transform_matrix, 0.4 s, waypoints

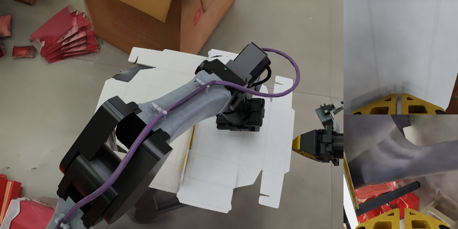R 335 -267 -35, 8 83 -56, -7 -55 -83, 0. L 357 -149 10, -7 -51 -86, -9 -86 51, 0. Camera 118 7 700, 34 4 -94, 10 -99 0
right matrix: 0.994 -0.074 0.075 0.335 -0.104 -0.554 0.826 -0.267 -0.020 -0.829 -0.559 -0.035; gripper: 0.000
left matrix: 0.994 -0.089 -0.068 0.357 -0.111 -0.855 -0.506 -0.149 -0.013 0.510 -0.860 0.010; gripper: 0.000

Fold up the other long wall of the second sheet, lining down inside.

right matrix: 0.993 -0.072 0.092 0.339 -0.116 -0.531 0.840 -0.261 -0.012 -0.845 -0.535 -0.029
left matrix: 0.993 -0.093 -0.078 0.356 -0.120 -0.864 -0.490 -0.146 -0.022 0.495 -0.868 -0.001
